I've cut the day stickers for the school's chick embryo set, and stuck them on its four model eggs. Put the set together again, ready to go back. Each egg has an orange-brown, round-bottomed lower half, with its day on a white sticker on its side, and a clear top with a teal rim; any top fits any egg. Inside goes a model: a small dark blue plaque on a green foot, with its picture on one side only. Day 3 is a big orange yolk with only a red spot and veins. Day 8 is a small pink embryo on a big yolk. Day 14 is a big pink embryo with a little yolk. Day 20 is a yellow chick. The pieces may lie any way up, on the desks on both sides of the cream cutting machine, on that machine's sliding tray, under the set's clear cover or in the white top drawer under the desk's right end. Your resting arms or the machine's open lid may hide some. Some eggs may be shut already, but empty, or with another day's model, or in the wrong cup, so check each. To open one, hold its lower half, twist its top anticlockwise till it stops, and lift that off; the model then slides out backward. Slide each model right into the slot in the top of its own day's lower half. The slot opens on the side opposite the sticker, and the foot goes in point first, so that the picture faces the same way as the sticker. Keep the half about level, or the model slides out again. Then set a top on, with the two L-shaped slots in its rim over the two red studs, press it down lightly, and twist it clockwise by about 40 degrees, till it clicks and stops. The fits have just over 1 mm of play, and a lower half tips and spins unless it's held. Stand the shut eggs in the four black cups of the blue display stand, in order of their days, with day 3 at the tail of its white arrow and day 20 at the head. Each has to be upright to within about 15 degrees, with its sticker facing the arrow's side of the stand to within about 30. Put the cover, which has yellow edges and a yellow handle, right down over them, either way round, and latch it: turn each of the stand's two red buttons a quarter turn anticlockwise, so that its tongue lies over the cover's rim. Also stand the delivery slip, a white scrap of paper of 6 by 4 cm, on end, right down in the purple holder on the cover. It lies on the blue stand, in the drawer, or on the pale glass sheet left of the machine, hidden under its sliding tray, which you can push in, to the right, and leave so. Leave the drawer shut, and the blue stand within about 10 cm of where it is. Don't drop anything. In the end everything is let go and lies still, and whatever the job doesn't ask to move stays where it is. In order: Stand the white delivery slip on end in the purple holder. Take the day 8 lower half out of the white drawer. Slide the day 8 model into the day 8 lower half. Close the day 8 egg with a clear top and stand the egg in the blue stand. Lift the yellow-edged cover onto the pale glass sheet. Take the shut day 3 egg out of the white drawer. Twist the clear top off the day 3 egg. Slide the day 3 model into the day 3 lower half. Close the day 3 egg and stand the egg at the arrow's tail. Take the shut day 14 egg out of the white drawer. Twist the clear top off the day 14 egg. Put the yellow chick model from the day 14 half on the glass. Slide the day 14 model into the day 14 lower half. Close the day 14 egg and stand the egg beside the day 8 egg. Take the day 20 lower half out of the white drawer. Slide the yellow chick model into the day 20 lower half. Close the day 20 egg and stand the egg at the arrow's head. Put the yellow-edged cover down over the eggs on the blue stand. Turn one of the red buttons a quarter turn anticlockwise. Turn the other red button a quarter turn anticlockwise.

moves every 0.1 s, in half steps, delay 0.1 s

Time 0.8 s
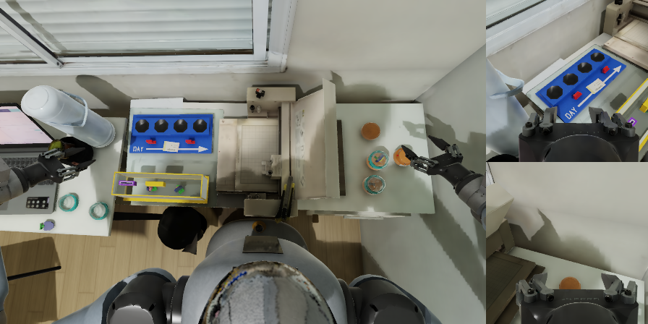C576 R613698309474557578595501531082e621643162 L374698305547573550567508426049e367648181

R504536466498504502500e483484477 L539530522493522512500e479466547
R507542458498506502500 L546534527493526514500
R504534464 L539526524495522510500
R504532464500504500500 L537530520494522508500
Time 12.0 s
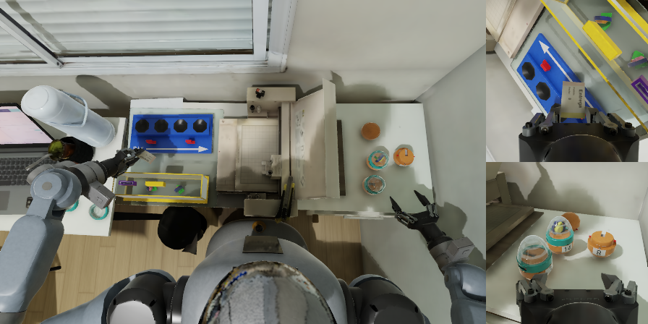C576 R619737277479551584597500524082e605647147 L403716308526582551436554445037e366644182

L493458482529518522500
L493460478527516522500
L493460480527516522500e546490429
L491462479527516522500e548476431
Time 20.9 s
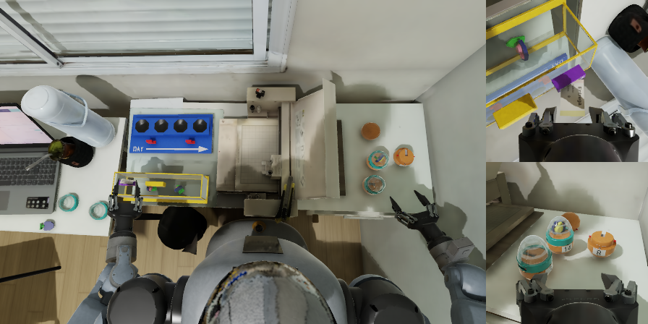C576 R619737277479551584597500524082e605647147 L396711286482536592415447504050e391629148

L498500500500498502495
L498500500500498502495
L502500502500500500495
L500500500500500500495
L500500500500500500495
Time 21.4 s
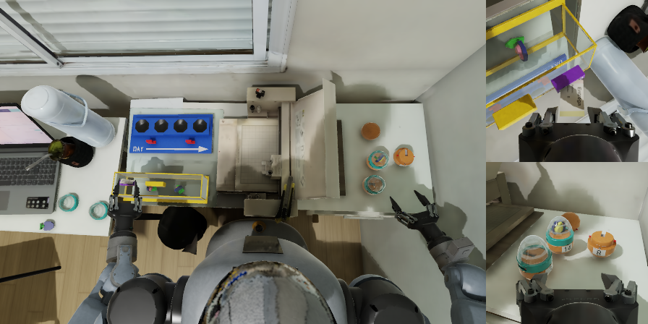C576 R619737277479551584597500524082e605647147 L396712286482536592415447504045e391630148

L500500500500500500495
L500500500500500500495
L500500500500500500495
L500500500500500500495
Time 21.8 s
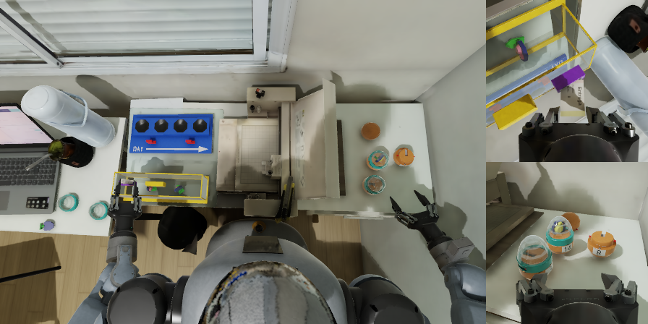C576 R619737277479551584597500524082e605647147 L396712286482536592415447504039e391630148

L500500500500500500495
L500500500500500500495
L500500500500500500495
L500500500500500500495
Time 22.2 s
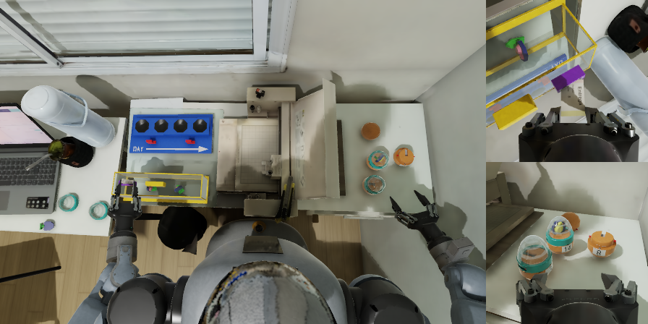C576 R619737277479551584597500524082e605647147 L396712286482536592415447504037e391630148

L500500500500500500509
hold
hold
hold
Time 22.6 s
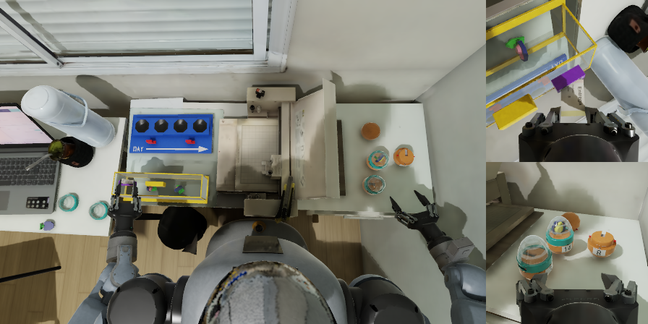C576 R619737277479551584597500524082e605647147 L396712286482536592415447504037e391629148

L496498502499500490500
L494496502499500482500
L490494499499500480500
L488496499499500478500
L486498499497500478500
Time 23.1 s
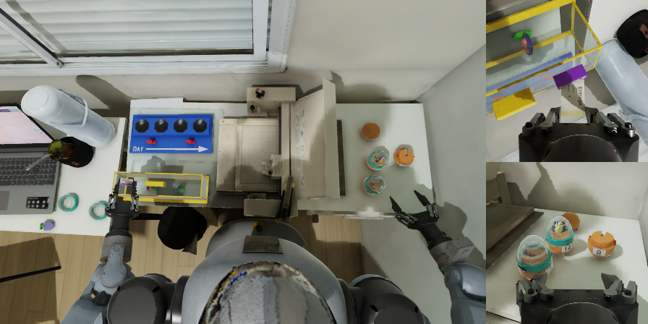C576 R619737277479551584597500524082e605647147 L395711287487538591409459504037e392627147

L484500497497500476500e525504481
L484500497499500476500e530514476
L482500499499498476500
L484500501499498476500
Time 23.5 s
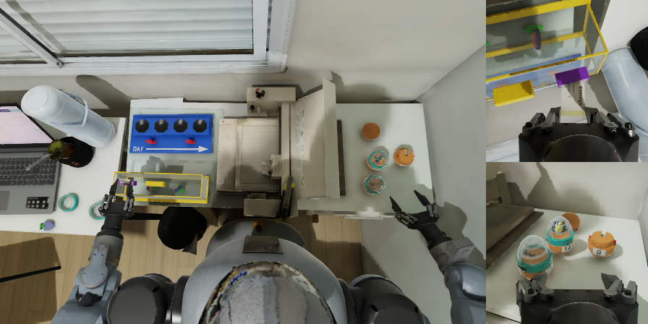C576 R619737277479551584597500524082e605647147 L394710287495541591403476505037e396627144

L484502499497498476500e513516491
L484506499497500476500e513522489
L482504499499500476500
L484504499499500486500
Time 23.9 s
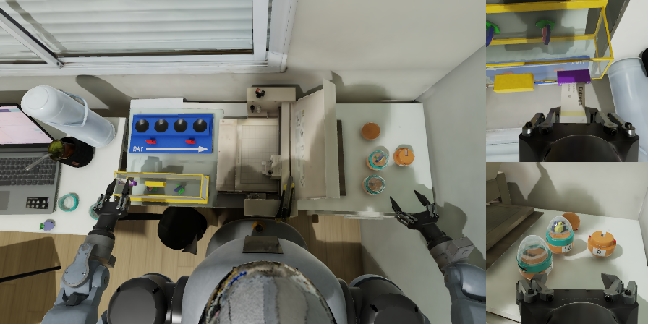C576 R619737277479551584597500524082e605647147 L392710287503542591400498505037e397629143

L490504499
L494504500
L494504498
L494504498
L496504498
L496502500
L496502500
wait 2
L498504498
L500506500
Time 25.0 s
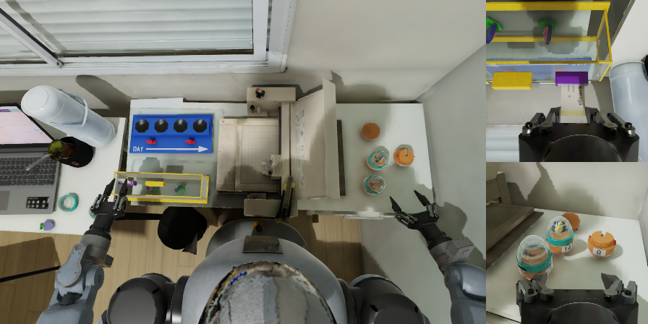C576 R619737277479551584597500524082e605647147 L390711287504542591400499505037e397630143

L502508500
L502506500e511522491
L502506498e513520491
L502504498
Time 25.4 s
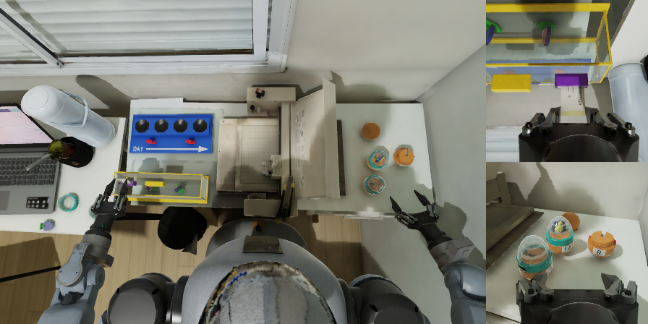C576 R619737277479551584597500524082e605647147 L390712287504542591400499505037e397631143

L502504498
L502504498
L502504498
L502504498
L502502498
L502502498
L502504498500500500514
L502502498500500500512
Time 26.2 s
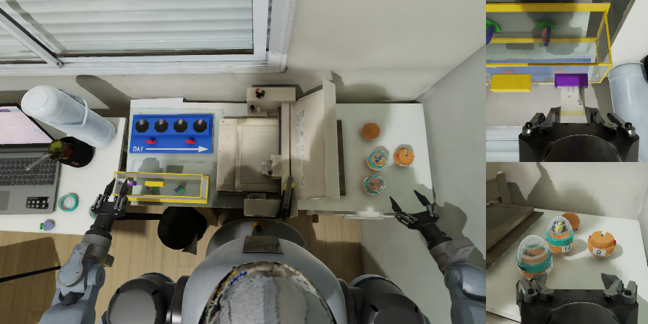C576 R619737277479551584597500524082e605647147 L390712287504542591400499505038e398632142

L502498500500500500508
L504494502
L504494502
L502496502
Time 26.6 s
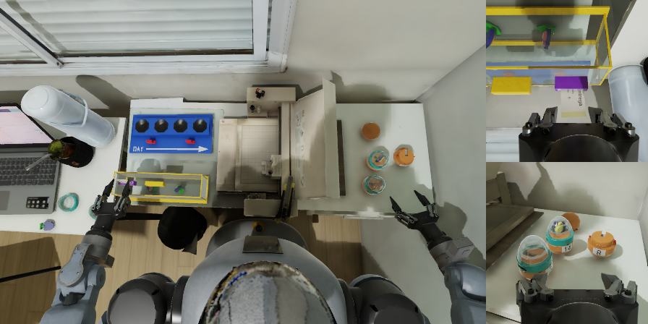C576 R619737277479551584597500524082e605647147 L391713287504543590400499505048e400631141

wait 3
R505498510504504500500 L498488474500498500500
R511498523506510500500 L493476445500496500500
R509500521506508500500 L495482452
R505498520506508500500 L472494468500486496500e552508473
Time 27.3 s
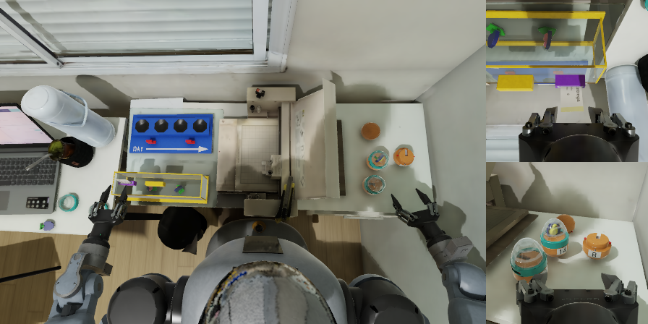C576 R620737279482549586598500520082e605649147 L390710280502543590400499503048e405628139

R511498523506510500500 L448502473502474494500e552528473
R507500520504508500500 L443504475502474494500
R505498520506508500500 L443516482498474492500
R507498520508510502500 L433524488497470490500
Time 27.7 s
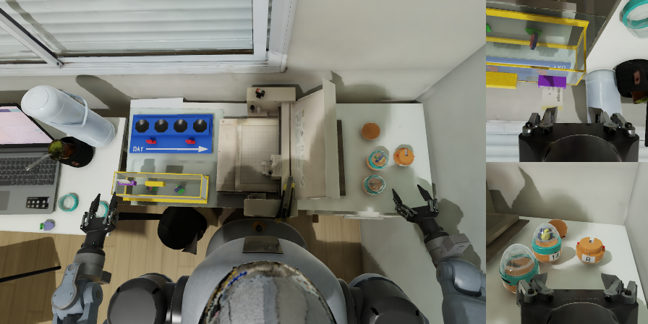C576 R622737283488545588599499514082e604652147 L380709275490542590401503487048e413630135

R505498518506508502500 L446522491498476492500
R507498518506508500500 L447522487497476490500
R509500521506510500500 L437526482495470488500
R503500514504506500500 L453516487496478492500
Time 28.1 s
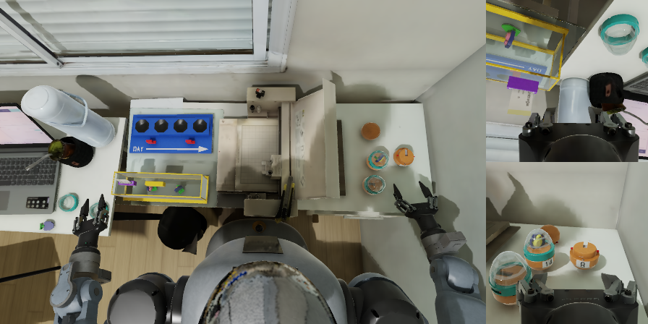C576 R624737287493542591600499508082e603656147 L368714273475545586406509468048e413634134

R503498516506506500500 L455516485494478492500
R507498518508510500500 L441522478491470487500
R507500520508512502500 L437522478489466485500
R509502521508512502500 L441518478489466485500
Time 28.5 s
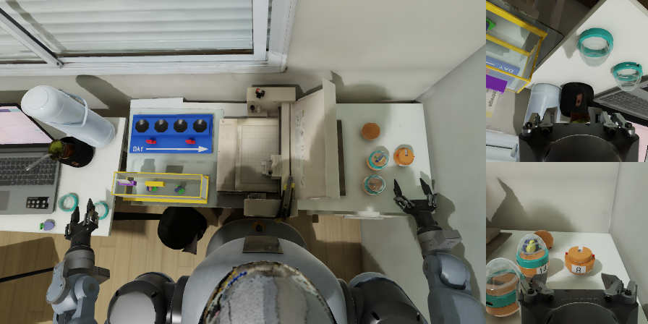C576 R625737290499538593600500502082e601661148 L357718268463552577415514449048e413638135

R505502520508510500500 L445516481489466487500
R505506516506510500500 L449516483489468487500
R503506514506508500500 L453514487489468487500
R503506514508508500500 L449512483489466489500
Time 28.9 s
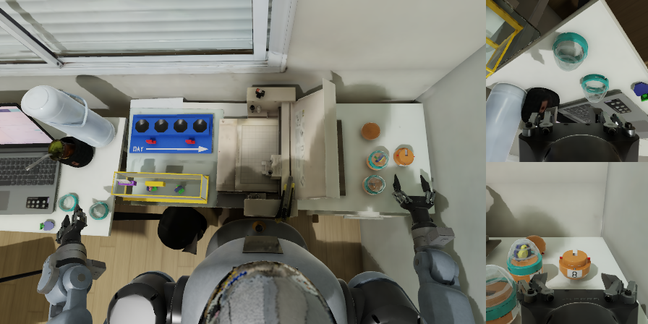C576 R627738293505533594600500494082e599666149 L346722263451563560433517428048e408643137

R501508512504506500500 L451512485489466489500e452528529
R501508512 L451512483489466489500e446526537
R501506512 L451510485488466493500
R501506510 L451508483488464495500
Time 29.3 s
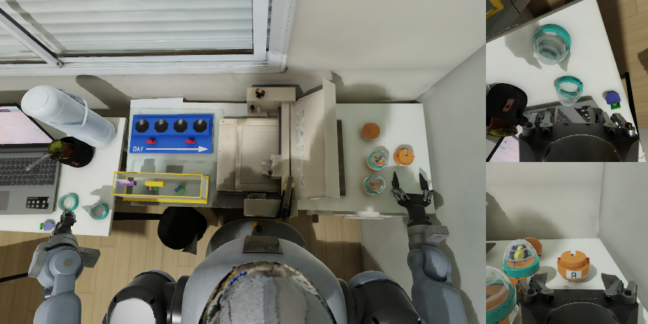C576 R627739296508531595600501491082e598670150 L336725259444572540455514412048e399649143

R499508510 L455510487488464495500
R501508510 L453510487488464495500
R500504508 L457516487490462497500
R502502504 L459520485490462499500
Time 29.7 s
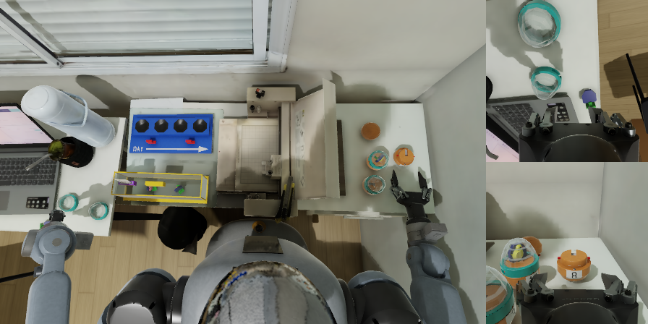C576 R627740297508531595600501491082e599671151 L327727255438577518480507402048e388655154

L467530490490464501500e431494574
L468530494490466501500e431478576
L478524493492478502500
L482520495496490502500
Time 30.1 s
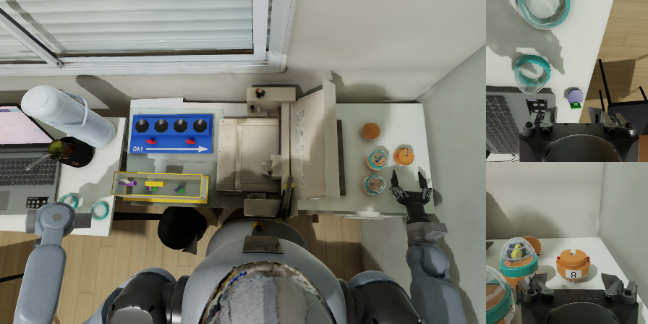C576 R627741297508531595600501491082e599671151 L321732253436577497505500400048e376654167

L488522495e483476517
L488518499e483468515
L488514495
L488510497
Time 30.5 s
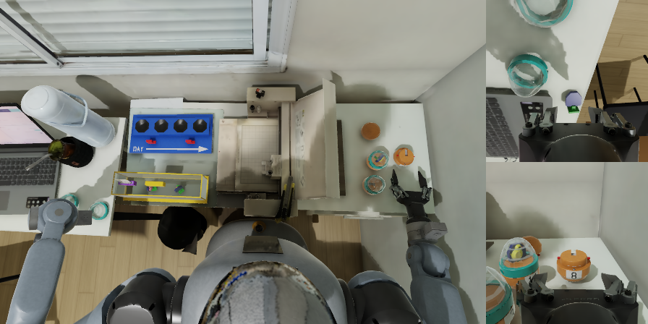C576 R627740298508531595600501491082e599671151 L319736252436577495507499400048e373651170

L492512500
L492514500e487474515
L492514500e485470517
L490506497
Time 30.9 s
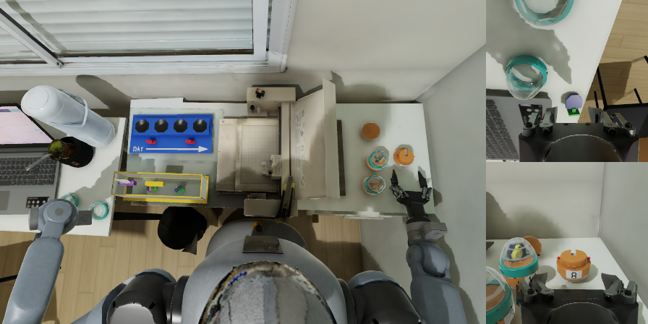C576 R627740298508531595600501491082e599671151 L318738252436577495507499400048e371648172

L494502498
hold
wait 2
R500502506
R501504510 L498502500502502498500
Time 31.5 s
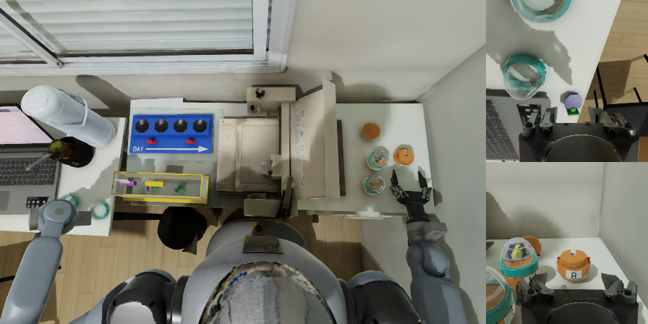C576 R627741298508531595600501491082e599672152 L317738252436577494507499400048e371647172

R501502512 L498502498504502498500
R501504512502502500500 L498502492504502498500
R501504512 Le503482490
R501504512 L500500500504504498500e500480492
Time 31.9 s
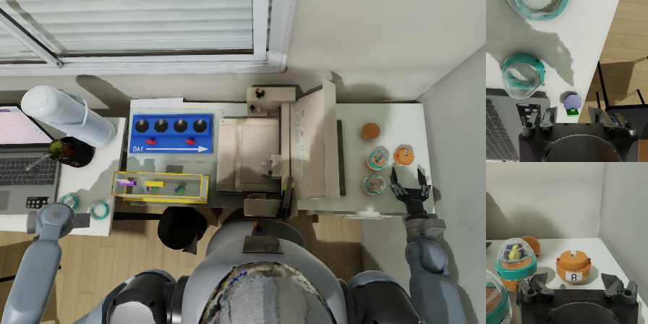C576 R627741300509530595600501491082e600674153 L317739251437577497507501400048e372646170

R501504510 L500500502506504498500
R501504512
R501504512 L502502498504502498500
R501502510 L502502500504504498500
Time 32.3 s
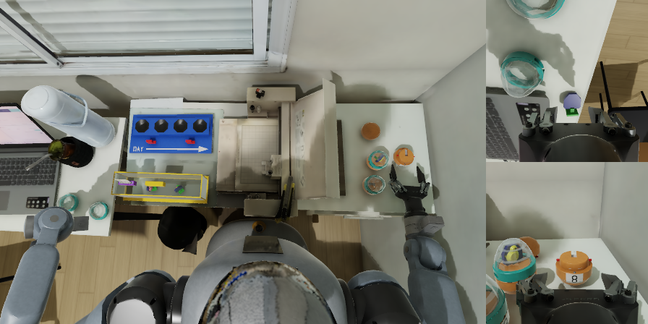C576 R628742302509530595600501490082e600675155 L316739251437578500505504400048e373645168

R501502510 L502502496504504498500
R501504512 L502502500504504498500
R501504512 L500500498506504498500
R501504512 L500500498506504498500
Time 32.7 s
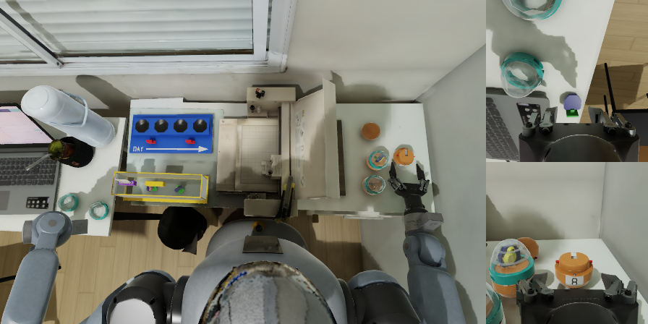C576 R628743305509530595600501490082e601677157 L316740251438578504503507400048e375645165

R501504512 L500502496506504498500
R501502512 L500502500506506498500
R501504510 L500500498504504498500
R502502508 L500500498
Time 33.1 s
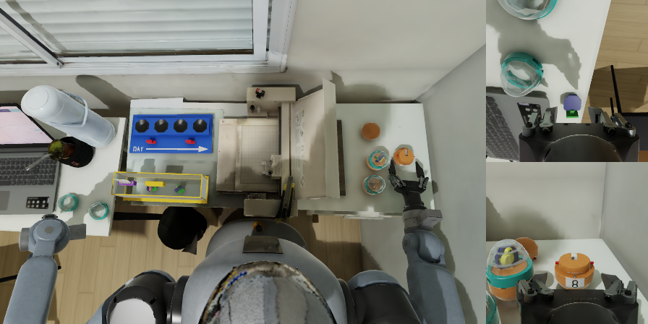C576 R628743307509530595600501490082e602678158 L316740250439579508501511401048e377645162

R502502506 L498504502
R502502508 L496508502
R501504510 L494512502
R501504510 L494512504
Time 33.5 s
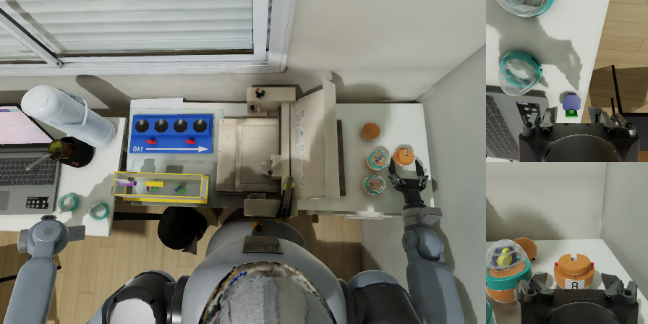C576 R628744309509530595600501490082e602679160 L315741250439579509500512401048e378645162

R501504510 L494512504
R501502510 L494512502
R499502510 L496512504
R501502510 L496512502
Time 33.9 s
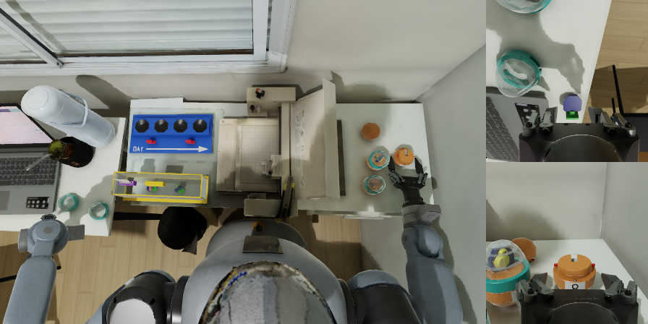C576 R628745311509530595600501490082e603680161 L313743250439579509500512401048e377646163

R502504508 L496510504
R502502504 L494510504
L494510504
L494512504
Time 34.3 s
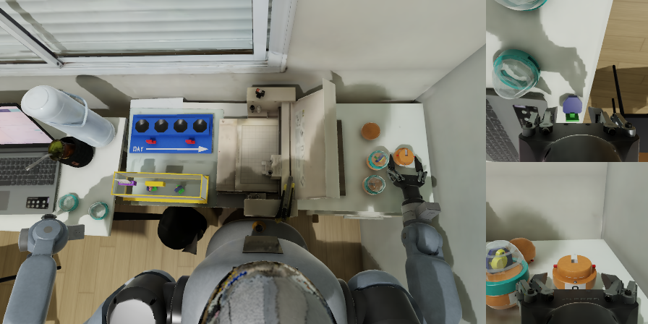C576 R629745312509530595600501490082e603681162 L312744250439579509500512401048e376646164

L496512502
L496512504
L494512504
L494512504
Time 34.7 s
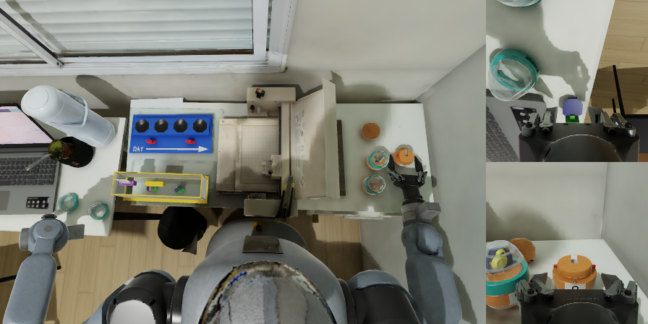C576 R629745312509530595600501490082e603681162 L311746251439579509500512401048e376647165

L494512502
L496510502
L498506502
L500502504
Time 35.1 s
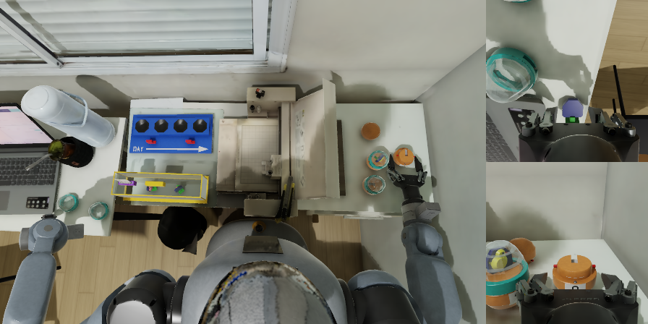C576 R629745312509530595600501490082e603681162 L309748251439579509500512401048e375647166

L502502504
L502502502
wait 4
R500500500500500500460 L502500500500502498460
R500500500500500500460 L502500500500500498460
